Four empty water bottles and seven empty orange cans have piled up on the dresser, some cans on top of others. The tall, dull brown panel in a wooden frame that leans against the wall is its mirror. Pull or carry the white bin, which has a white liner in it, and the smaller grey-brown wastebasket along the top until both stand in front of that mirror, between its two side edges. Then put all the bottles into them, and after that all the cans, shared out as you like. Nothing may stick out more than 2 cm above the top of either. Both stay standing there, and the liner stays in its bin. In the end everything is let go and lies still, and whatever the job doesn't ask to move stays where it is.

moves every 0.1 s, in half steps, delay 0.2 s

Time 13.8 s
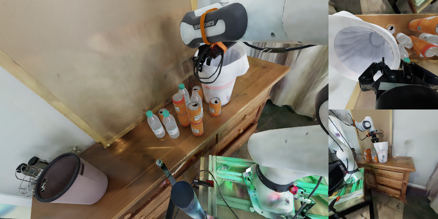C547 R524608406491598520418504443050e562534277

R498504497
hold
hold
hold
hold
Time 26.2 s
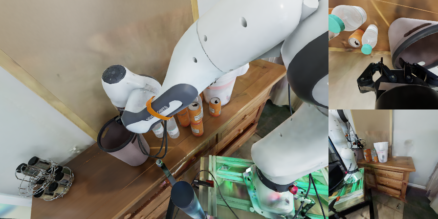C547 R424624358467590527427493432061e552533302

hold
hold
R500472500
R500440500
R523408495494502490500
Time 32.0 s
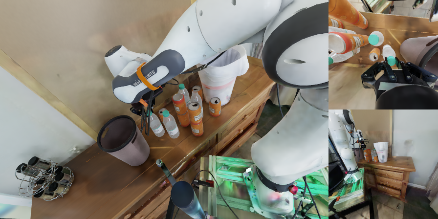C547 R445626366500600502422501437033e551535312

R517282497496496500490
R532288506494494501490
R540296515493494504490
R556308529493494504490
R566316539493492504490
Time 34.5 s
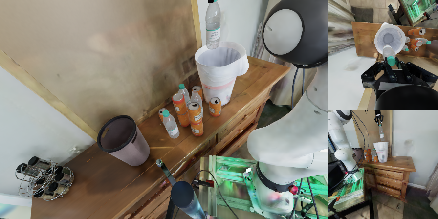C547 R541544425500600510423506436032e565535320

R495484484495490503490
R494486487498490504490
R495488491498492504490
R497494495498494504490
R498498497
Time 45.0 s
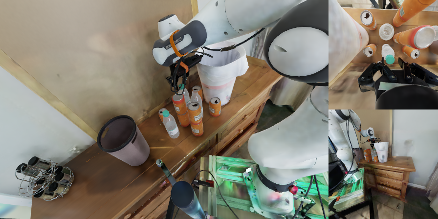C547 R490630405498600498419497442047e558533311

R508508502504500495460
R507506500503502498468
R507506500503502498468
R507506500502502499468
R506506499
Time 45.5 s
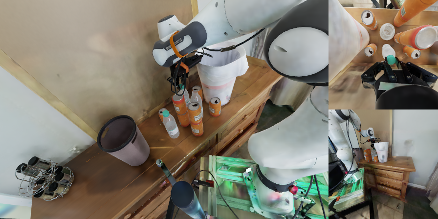C547 R491630406499600500419499441033e558533311

R506506499
R506506499
R506506499
R506466499502506499490
R506428499503508501490
R506374499506512501490
R504326495505514504490
R498296489503516505490
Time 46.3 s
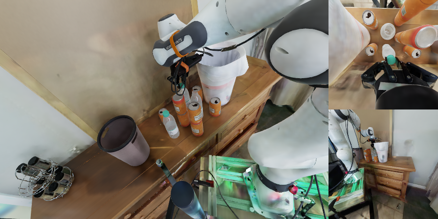C547 R491626407499600502418501442033e558533308

R496286486501518509490
R494288483499518510490
R493294485498516513490
R493298488498516513490
R491298489498516513490
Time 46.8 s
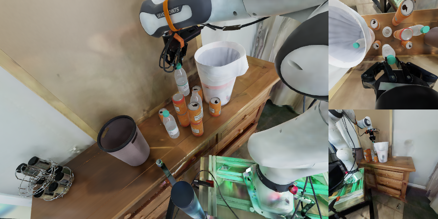C547 R492590407499600509414503450033e558532301

R499300491497520514490
R510302496496524512490
R546318507494540513490
R576332517494554513490
R615366523492572514490
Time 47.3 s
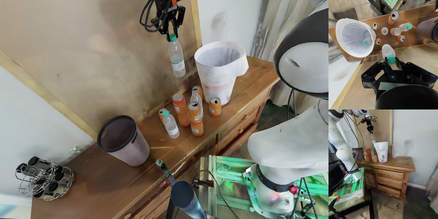C547 R495555405495599514407501463033e559532303

R642394525491584515490
R660444519482590509490
R666482511475592506490
R637518501471578502490
R605538494471564499490
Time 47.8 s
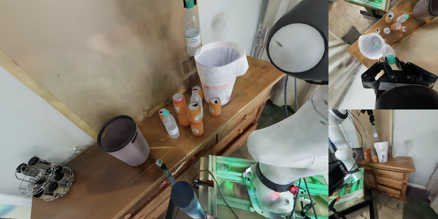C547 R525538410498599511402496520033e562533311

R556530489478540499490
R522516486486522499490
R503504482491510501490
R499496479493506500490
R497494480493502500490
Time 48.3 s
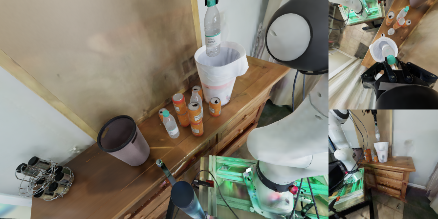C547 R535543412500600503409499541033e564533314

R497494480
R496492486
R496494493
R497496499
R498498504
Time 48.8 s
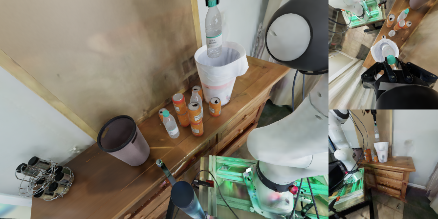C547 R535542409501600500409501542033e564533315

R499500506
R501502506
R502502503
hold
hold
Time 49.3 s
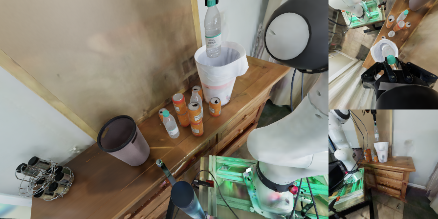C547 R535542409500600499409500542033e564533315

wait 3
R505534497
R507570496
R507620496
R505658490
R509678485
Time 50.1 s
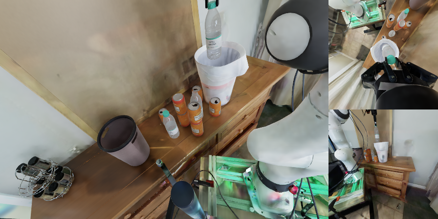C547 R535551411501600499409501542033e564533311

R515686482
R517682482
R518678484507500503490
R519672486507500503490
R519668488505500504490
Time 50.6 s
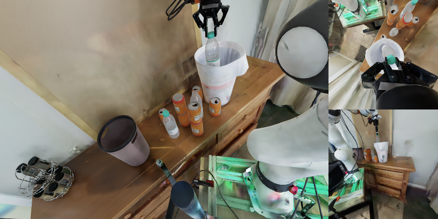C547 R535581412502600498409503542033e562531300

R517666490505500504490
R516664492505500504490
R513646494505500504490
R510630494505498504490
R505606497503498505490
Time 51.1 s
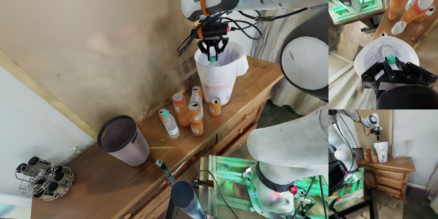C547 R537610412502600498410503543033e562531297

R503594501503498505490
R500582504503498505490
R500578507503498505490
R500556504
R504538502
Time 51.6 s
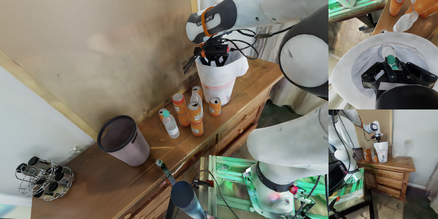C547 R537624413502600499409502542033e562531298

R503520501
R504512500
R504510500
R504510500
R503510498
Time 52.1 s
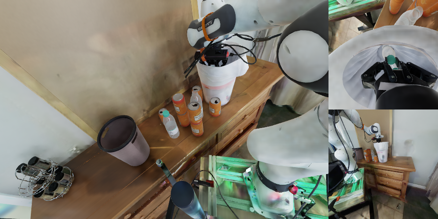C547 R537627413501600499409501542033e562531300

R503506498
R502504496
R502504496
R502504496
R501504497
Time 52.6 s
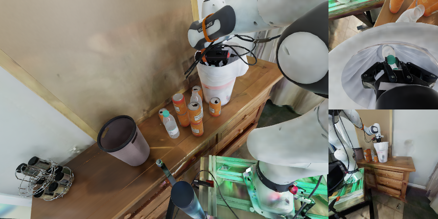C547 R538628413500600500409500542033e562531299

R499504498
R499504498
R499504498
R500504500
R500504500498500501515
R500504500498500501515
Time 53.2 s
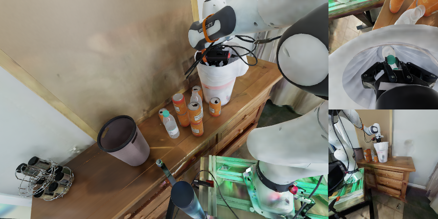C547 R538628413500600501409500542033e561531299

R499504498498500501515
R498502501500500500508
R498494504
R497492507
R499492506
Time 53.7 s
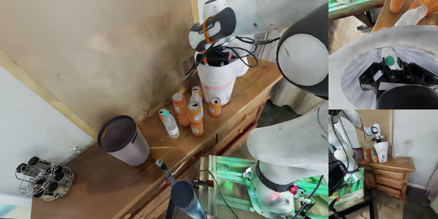C547 R538629412500600500409500542047e561531299

R498492504
R498492504
R498494504
R498496501
R500464500
R501430497
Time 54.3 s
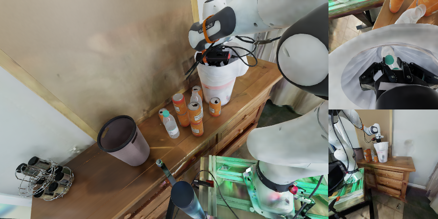C547 R538628413500600501409499542047e561531298

R501382494
R503346493
R498328485
R489322479
R465338458
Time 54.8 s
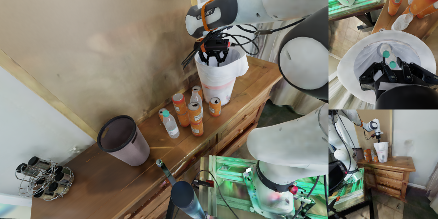C547 R537606414500600502409500542047e561531295

R444352443
R413394420496502500508
R392430404496504500508
R382490396496506498508
R385534393496508498500
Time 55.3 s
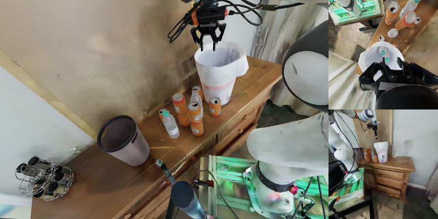C547 R523582403499600501408498539055e559532289

R415592411498508497500
R446636432498508497500
R480666463501508497500
R500678481502510499500
R511656491502510499500
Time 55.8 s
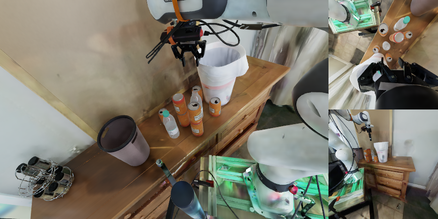C547 R506596390500600499408500538057e557533283

R514630492503510501500
R509580492503508501500
R503542493503506501500
R500518496503506501500
R498506497503506501500
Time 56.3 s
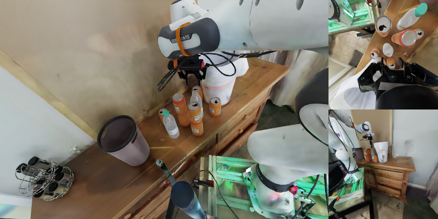C547 R508618389500600499408501540057e557533281

R498506497
R500506496
R500506496
R501504494
R502502496
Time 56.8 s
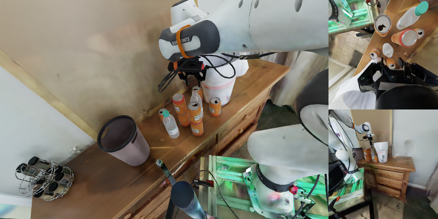C547 R507619389500600500409500542057e557533281

R503500498
R504498500
hold
hold
hold
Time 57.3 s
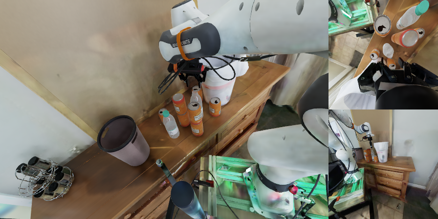C547 R508619388500600500410500543057e557533280

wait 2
R499520498
R498540497
R498560497
R497570495
R495562496
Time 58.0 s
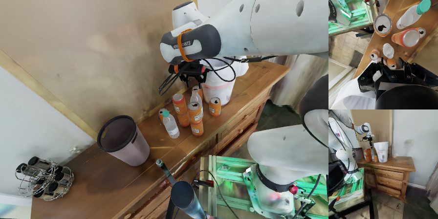C547 R508623388500600501410500543057e557533280

R494548499
R494530501
R492518502
R490510504
R490508504
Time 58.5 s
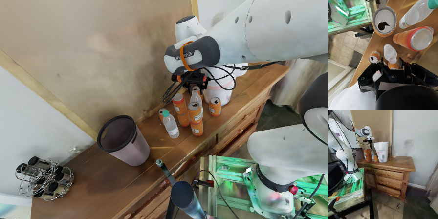C547 R509630387500600501410500543057e557533281

R490506504500498500460
R490506504500498500460
R492506502500498500460
R494506501497500499460
R497504502497500499466
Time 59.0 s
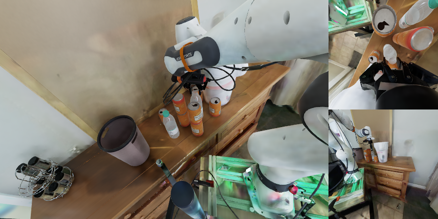C547 R508631387500600501409499542034e557533281

R498502504497500499473
R498502504499500498473
R499502503499500498473
hold
hold
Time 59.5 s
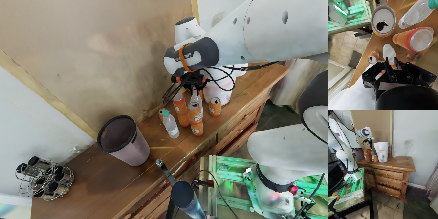C547 R508631387500600501409499542027e557533282

hold
hold
R503466501
R503430501
R503378501499502498490
R507334500
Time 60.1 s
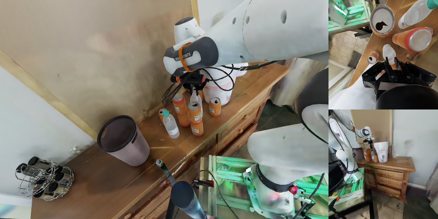C547 R506628388499600500409499542027e557533282

R513308499502504499490
R518298496
R519298493502504496490
R519300493501504494490
R520302495501504494490
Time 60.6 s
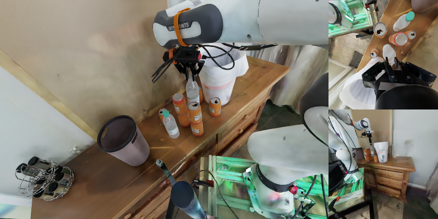C547 R505600388498600500410498543027e558533281

R518304496500504496490
R518306498498504497490
R517306504498504497490
R530310519499508498490
R544314529502512499490
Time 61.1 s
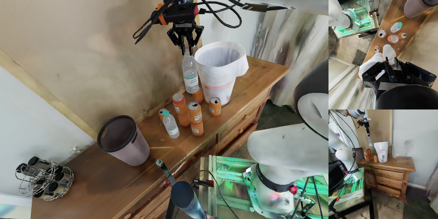C547 R506566387498600502411498545027e558533286

R572332552508518502490
R594350569512524504490
R617384583513530506490
R633410590511532507490
R643450591508534505490
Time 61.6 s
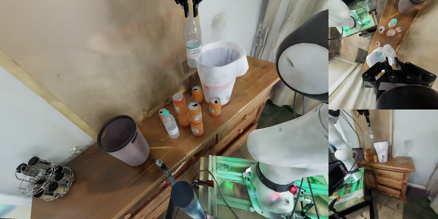C547 R518538397497600509417493555027e561532301

R646480589501536502490
R640518583492534498490
R632544576485534495490
R608548561485528495490
R588542547488526496490
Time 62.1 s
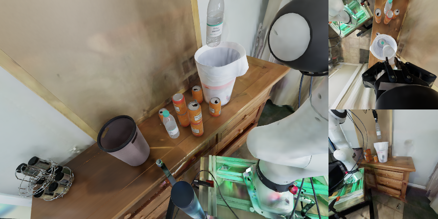C547 R545537416497599510431491572027e566533314

R554518519492516495490
R528496499497510495490
R511480484501504494490
R505474478501502494490
R504476476501502494490
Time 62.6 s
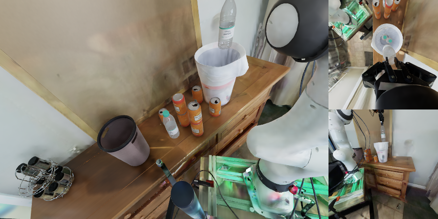C547 R555546425497600504439495579027e569535323

R504480476501502494490
R502484480
R502490485
R502496492
R503500498
